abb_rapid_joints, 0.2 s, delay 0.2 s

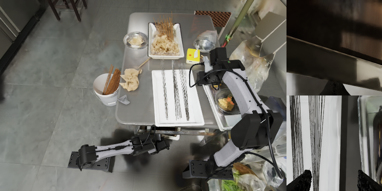R joints 7 100 94 -60 1 1, 410 -261 199, 40 4 -92, 10 -99 0, 54. L joints -68 209 129 23 -32 -70, 259 -93 -413, 65 -23 -72, 7 -93 35, 0. Camera -89 24 865, 51 4 -86, 7 -100 0
T_ROB_R: MoveAbsJ [6.9,99.9,93.6,-59.8,0.6,0.5], vmax, fine, tool0;
T_ROB_R: g_MoveTo 54.5;
T_ROB_L: MoveAbsJ [-68.0,209.0,128.9,22.6,-31.9,-69.9], vmax, fine, tool0;
T_ROB_L: g_MoveTo 0.0;

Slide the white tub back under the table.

T_ROB_R: g_MoveTo 53.9;
T_ROB_L: MoveAbsJ [-67.4,206.1,126.3,25.8,-35.5,-71.8], vmax, fine, tool0;
